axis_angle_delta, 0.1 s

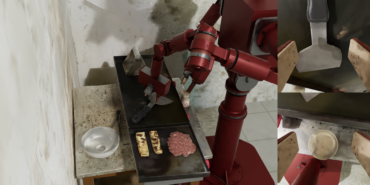R 245 -53 120, 43 7 -90, 18 -98 1, 59. L 436 35 148, 5 -20 -98, 70 -69 18, 54. Camera 685 1262 1143, -12 -78 -61, -99 15 0

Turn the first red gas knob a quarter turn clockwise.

right position: 0.0 0.0 0.0; gripper: 5.8
left position: -0.2 0.4 -0.4; rotation: -0.81 0.16 -0.56 2.5; gripper: 5.4
